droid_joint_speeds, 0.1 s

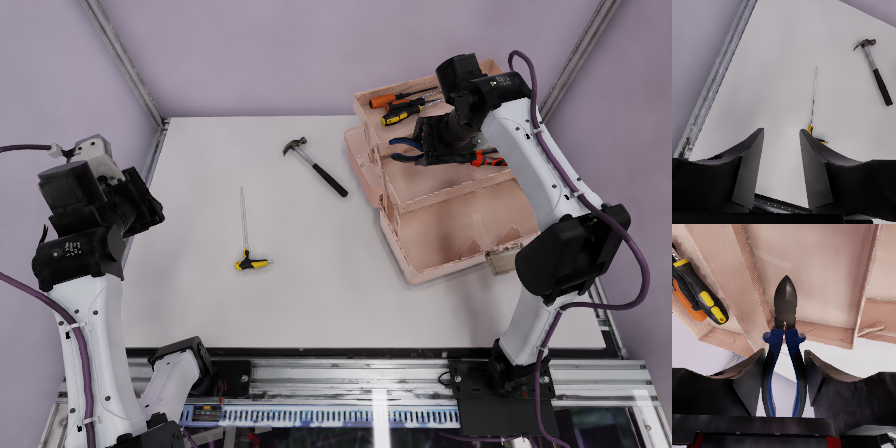R joints 18 107 113 -72 3 98, 411 -148 246, 41 7 -91, -90 -14 -41, 45. L joints 19 51 63 -47 6 -7, 251 374 280, 81 19 -56, 32 -94 14, 41. Camera -126 11 858, 51 2 -86, 1 -100 -2

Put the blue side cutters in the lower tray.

[-0.07, 0.32, 0.29, -0.16, 0.18, 0.06, 1.00, 0.04, 0.01, -0.03, 0.03, 0.01, 0.06, 0.56]
